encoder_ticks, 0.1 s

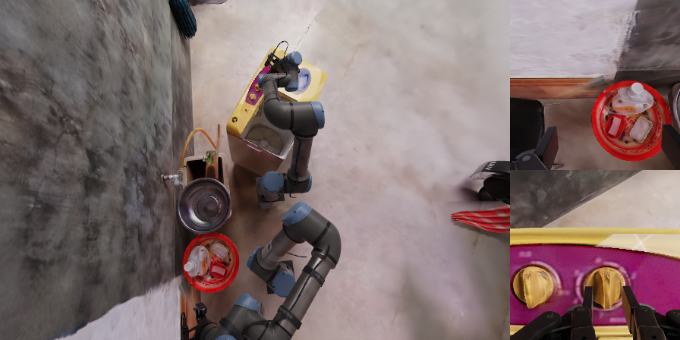R joints -183 -120 -94 -38 118 -57, -48 -951 908, 45 -29 -85, -54 -84 0, 28. L joints -45 -53 -111 -84 70 41, 375 308 1202, 48 -1 -88, 0 -100 1, 88. Camera 116 -1 2259, -2 -25 -97, -100 10 0
-37,681,976,1612,3388,1401,28,1534,1441,779,1090,2840,2509,88

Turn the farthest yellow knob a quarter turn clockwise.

-35,676,975,1616,3388,1404,28,1534,1441,779,1090,2840,2509,88
